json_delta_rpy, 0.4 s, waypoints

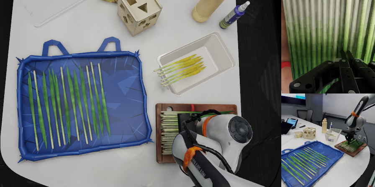R 417 -133 66, -2 -1 -100, 100 1 -2, 6. Camera 435 198 853, 17 -15 -97, -1 -99 15

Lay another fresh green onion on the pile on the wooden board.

{"arm": {"position": {"x": 8.3, "y": 4.0, "z": 3.3}, "rotation": {"roll": 0.8, "pitch": -0.8, "yaw": -0.4}, "grip": 0.00}}
